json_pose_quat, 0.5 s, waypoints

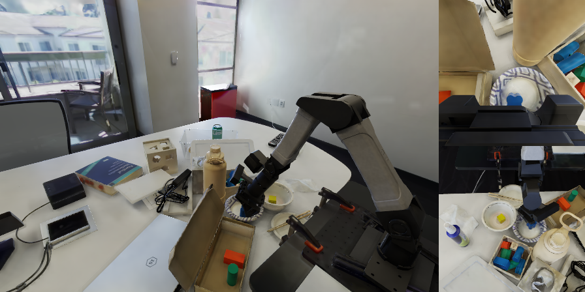R 401 26 38, 40 26 -88, 51 -86 -2, 50. Camera 45 524 637, 65 -60 -47, -67 -74 3
{"arm": {"position": [0.401, 0.026, 0.038], "rotation": [0.077, -0.935, -0.254, -0.236], "gripper": 0.050}}

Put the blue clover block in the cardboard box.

{"arm": {"position": [0.414, 0.028, 0.037], "rotation": [0.073, -0.931, -0.257, -0.249], "gripper": 0.043}}
